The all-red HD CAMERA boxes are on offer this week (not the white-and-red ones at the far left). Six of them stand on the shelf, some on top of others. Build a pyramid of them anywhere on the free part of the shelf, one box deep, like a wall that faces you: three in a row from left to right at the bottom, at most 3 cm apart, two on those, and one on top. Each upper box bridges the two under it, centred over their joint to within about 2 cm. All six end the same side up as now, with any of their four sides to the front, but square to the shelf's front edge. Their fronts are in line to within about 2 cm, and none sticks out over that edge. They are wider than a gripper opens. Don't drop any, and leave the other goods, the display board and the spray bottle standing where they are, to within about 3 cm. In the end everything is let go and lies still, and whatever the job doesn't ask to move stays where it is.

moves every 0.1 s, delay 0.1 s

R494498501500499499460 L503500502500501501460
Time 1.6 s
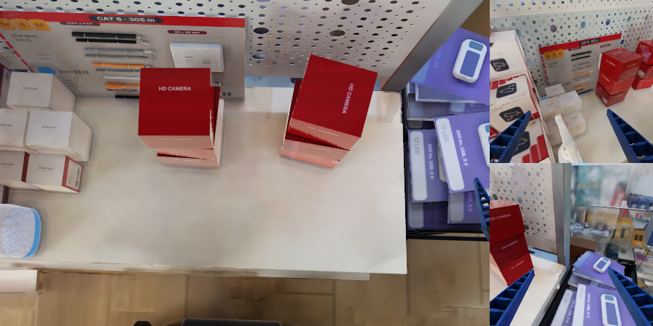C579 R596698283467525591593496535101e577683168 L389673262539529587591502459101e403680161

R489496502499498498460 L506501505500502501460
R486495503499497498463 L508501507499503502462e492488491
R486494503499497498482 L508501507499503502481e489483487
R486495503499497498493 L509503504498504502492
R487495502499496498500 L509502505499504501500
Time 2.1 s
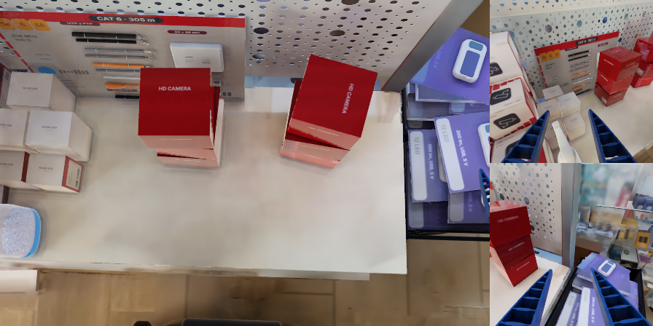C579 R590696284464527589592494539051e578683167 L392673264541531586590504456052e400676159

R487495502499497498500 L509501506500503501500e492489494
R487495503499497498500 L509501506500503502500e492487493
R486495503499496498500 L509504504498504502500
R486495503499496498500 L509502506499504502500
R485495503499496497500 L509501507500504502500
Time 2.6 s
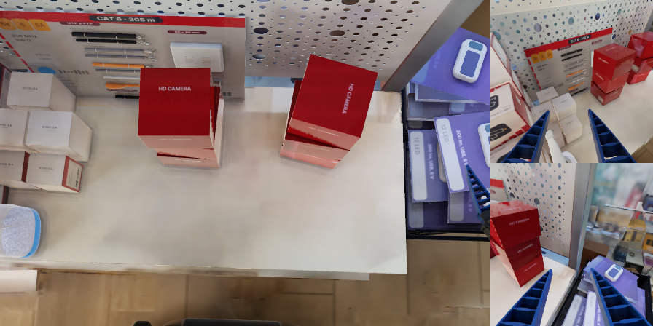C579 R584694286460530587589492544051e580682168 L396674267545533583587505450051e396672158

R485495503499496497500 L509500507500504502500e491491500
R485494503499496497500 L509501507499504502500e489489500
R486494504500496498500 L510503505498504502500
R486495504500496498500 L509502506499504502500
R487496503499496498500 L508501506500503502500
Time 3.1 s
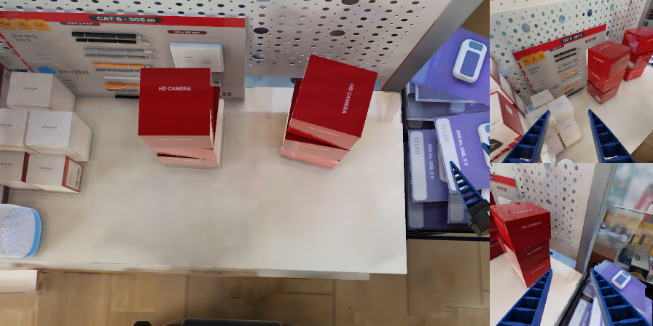C579 R577691287456533584586489550051e582680169 L400675270549536580583507445051e392670160

R486495503499496497500 L508501507500503502500
R485495503499496497500 L510501507499504502500
R484495503499495497500 L510500508499505503500
R485496503499495497500 L510501507500505503500
R486496503499495497500 L510501507500504502500
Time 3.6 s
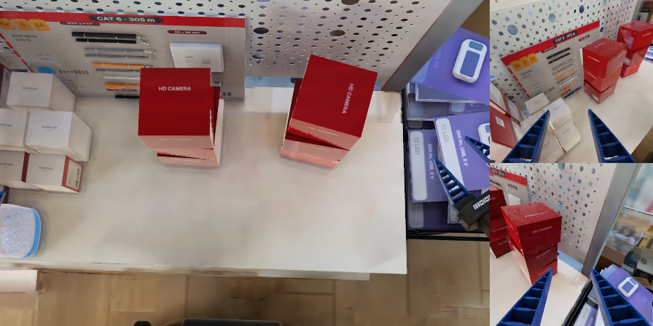C579 R570689289452537579581486556051e586679172 L404675273553539575579510439051e388668164

R485496503499495497500 L509501507499504502500e490493506
R485495503499496497500 L509501508499504502500e489492508
R487496503499496498500 L508501506499504502500
R487497503499496498500 L508501506500504502500
R486497503499496497500 L509501507500504502500
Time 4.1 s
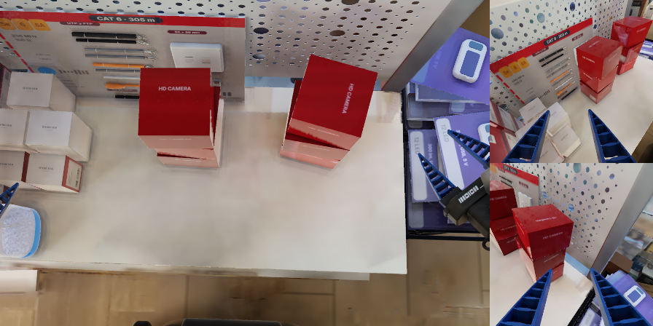C579 R563687290448540575577484562051e589678175 L408676276556542571574512434051e384666167

R484496502499495497500 L509502508499504502500
R485496503499495497500 L509501508499504503500
R485496503499495497500 L509501508499504503500
R485496503499495497500 L510501507500504502500
R485496503499495497500 L510501507500505502500
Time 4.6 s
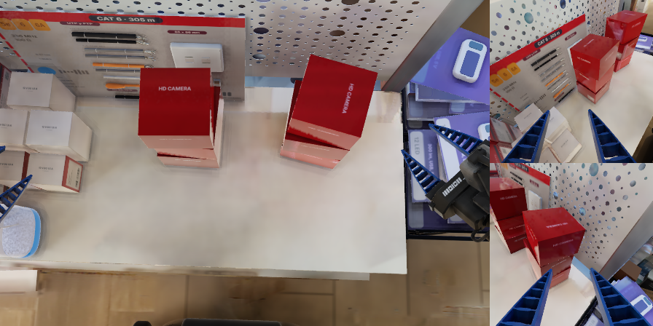C579 R556686292444545570571482568051e593676181 L413677280560545566568514429051e380664173

R488497503499496497500 L507501506499504502500
R487497503499496497500 L507501506499504502500
R486497503499496497500 L509502507499504502500
R485497503499495497500 L510502507500504503500
R485497503499495497500 L509501508500504503500
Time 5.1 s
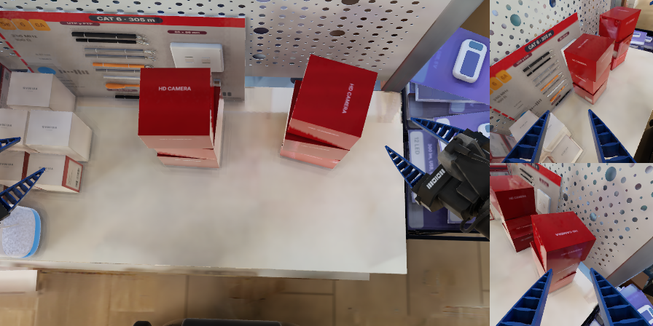C579 R549684293442549565565480574051e596673187 L417677283563548561563516424051e377663179

R485497503499495497500 L509501507499505503500
R485497503499495497500 L509501508499505502500
R485497503499495497500 L509501507499504502500
R489498502500496497500 L507501506499503502500
R489498503499496497500 L507501506500503502500
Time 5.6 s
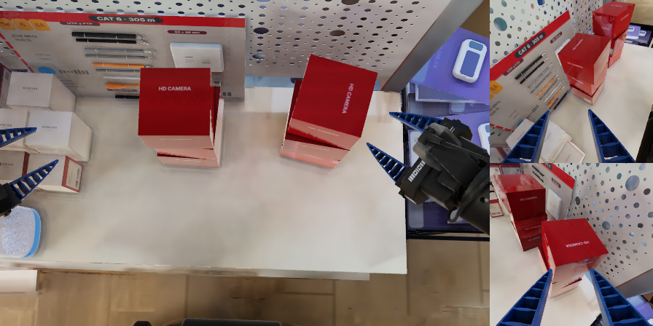C579 R542683294439553559558479579051e598671195 L422678286565552556556517419051e374660186

R487498503499496497500 L508501507500504502500
R485497504499496497500 L509501507499505503500
R485498503499495497500 L509501507499505503500
R485498503499495497500 L509501507499504503500
R486498503499495497500 L509502507499504503500
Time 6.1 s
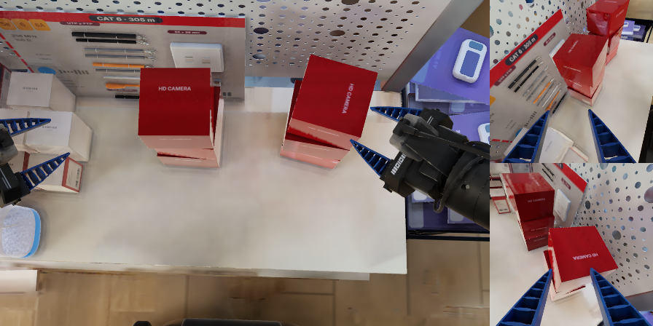C579 R535682296438557553551478583051e600668203 L426679289566555550549518415051e371657193

R486498503499495497500 L509501507500505502500
R489498503499497498500 L506501506500504502500
R489498503499497498500 L506501505499503502500
R488499503499496497500e503488516 L507501505499504502500
R486499504499496497500e503486517 L508501506499504502500
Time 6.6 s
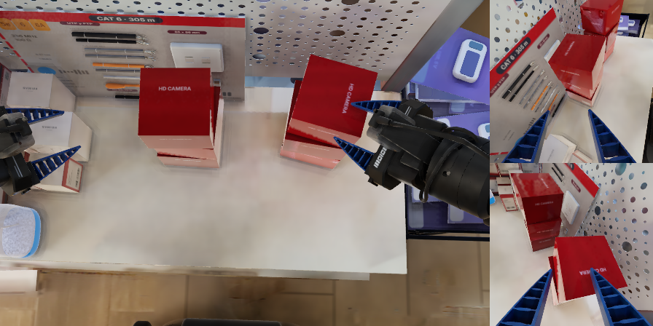C579 R529682297437561547544478587051e599666211 L430679292568558545543519412051e370655200

R486499504499496497500 L509501506499504502500
R485498504499495497500 L509501506500504503500
R486498504499495497500 L508501507500505503500
R485498503499496497500 L508501507499505503500
R488498502499497498500e500489513 L506500505499503502500
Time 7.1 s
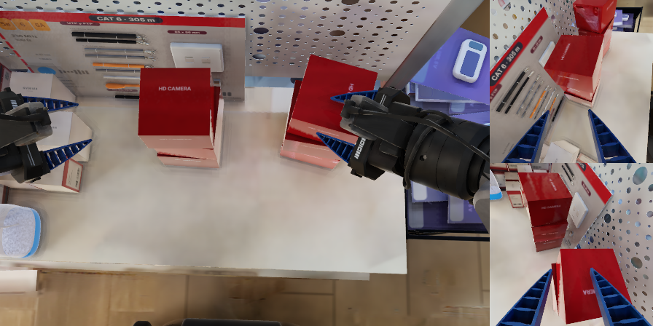C579 R522681299437566541536478591051e599661220 L434680295568562540535520408051e370652208

R488498503500496498500e501487512 L506500504500503501500
R489500504499496498500 L506501505499503502500
R486499503499496498500 L507501506499504502500
R484499503499496497500 L507500506500504503500
R484499503499496497500 L507501505500504502500e501490513
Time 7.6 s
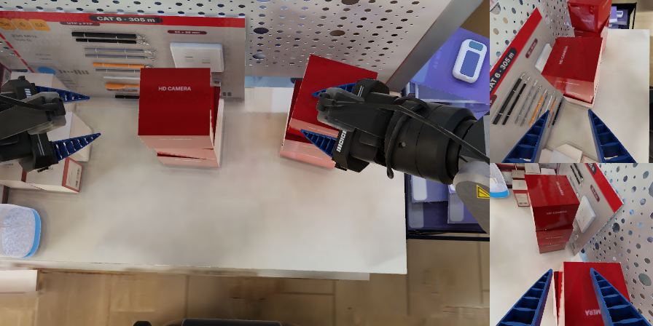C579 R515681300437569536529478593051e597657228 L437680298568564535529520406051e371651215

R484499504499496498500e495487517 L507501505499504502500e501489514
R485499504499496498500e496485516 L506501506499504503500
R489499503499496497500 L507500505499504502500
R487499503499496497500 L506500505500504502500
R485499503499496498500 L506501505500504502500
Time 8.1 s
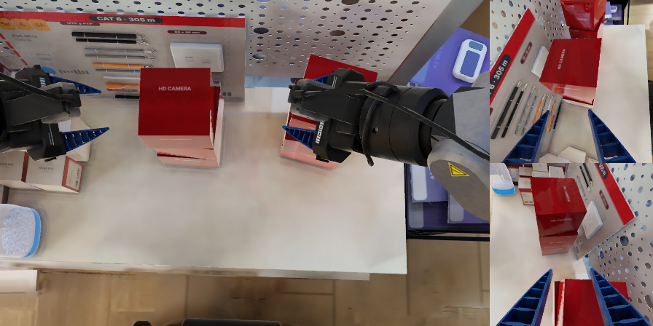C579 R509681302438572530521479595051e593653236 L440681300568567529521520404051e372647221

R484499503500496498500e492490514 L506501505499504502500e502491512
R485500503500496498500e492487514 L507501505499503502500e502489512
R486500504499496497500 L506500505500503502500
R486500504499496497500 L506500505500504502500
R484499503499496498500 L506501505499504502500
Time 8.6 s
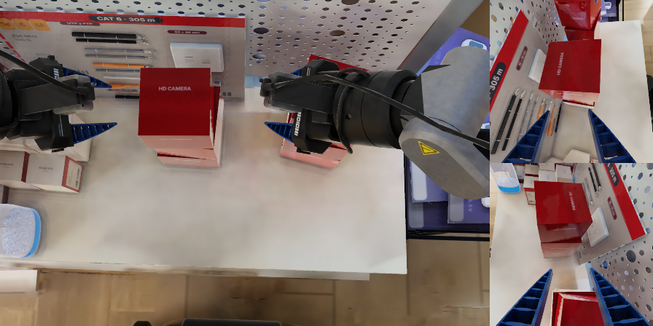C579 R501681303439575524514480597051e588649243 L443681302567570524515519403051e374645227

R484500503499496498500 L506500505499504502500e504491512
R490500502e496487508 L504500503e501489506
R490500502500498499500e497485507 L502500503500501501500
R492501504500498498500 L503500503500502501500
R488500503499498498500 L504500503500503502500
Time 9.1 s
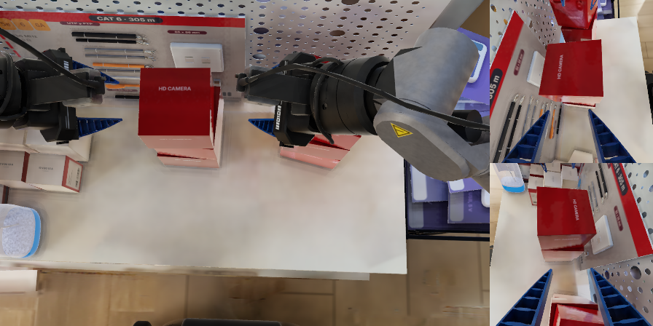C579 R495682304440577520508481598051e584645248 L446682304566572520509518402051e376642232

R488501502499498498500 L504500503
R489500502 L503500502500502501500e501491505
R490501501500498499500e494491506 L503501502e501489504
R491501501e495489506 L501500502500501501500
R494500503500498499500 L502500502500502501500
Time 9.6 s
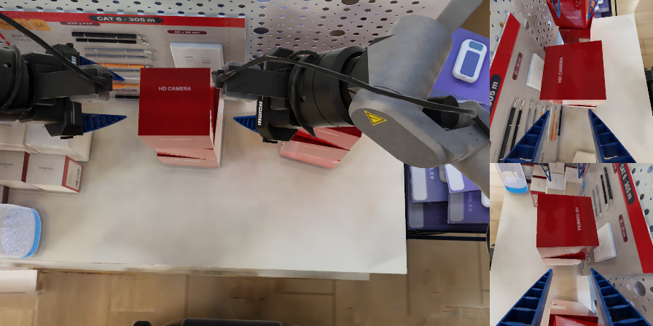C579 R490682305441579517505482598051e579643252 L447682305566573518506518402051e377640234

R495500502 L502500502
R494500501499499499500 L503501501499501501500
R494501501 L502501501e501492503
R494500501500499499500 L502500502500501501500e500490503
R495501501e497491503
